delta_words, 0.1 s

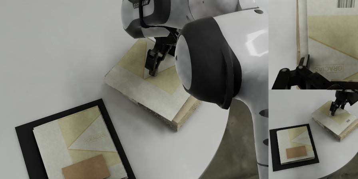R 74 966 708, -6 99 -9, -58 -11 -81, 88. Camera 1032, 0 84 55, 100 0 0

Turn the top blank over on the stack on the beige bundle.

R left 5 up 8 near 15 tipaway 1 cw 1 open 1
